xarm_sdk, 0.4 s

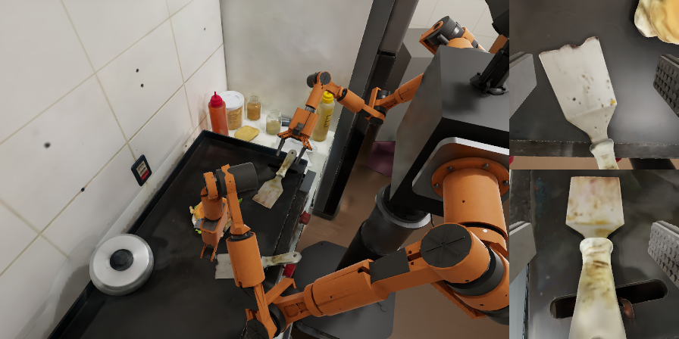R 401 -86 256, 15 78 -61, 98 -19 1, 72. L 486 319 288, 10 -7 -99, 8 -99 8, 73. Camera 253 632 1072, 23 -60 -77, -94 -35 0
right.set_servo_cartesian([400.7, -86.0, 256.2, 179.3, -52.2, 79.9])
right.set_gripper_position(845)
left.set_servo_cartesian([486.4, 318.9, 288.3, 175.6, -5.2, 5.0])
left.set_gripper_position(850)

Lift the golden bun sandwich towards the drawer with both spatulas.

left.set_servo_cartesian([430.8, 288.8, 284.3, 175.2, 2.9, 11.3])
